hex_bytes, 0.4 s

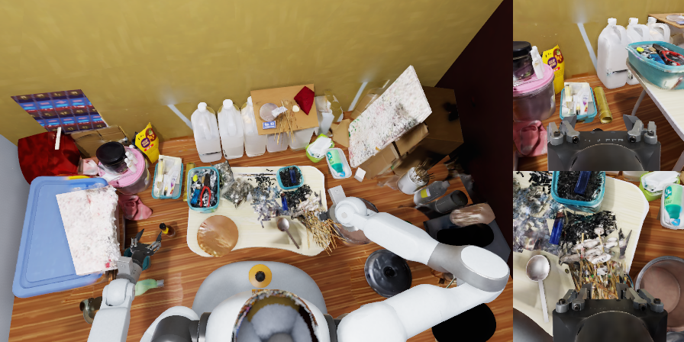R 298 1205 375, -8 96 25, 94 -1 33, 37. L -412 1283 322, 12 50 86, 99 0 -14, 75. Camera 1593, 2 90 43, 100 -2 0

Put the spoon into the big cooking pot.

74F52983B8857F4647A44800800800800800800423
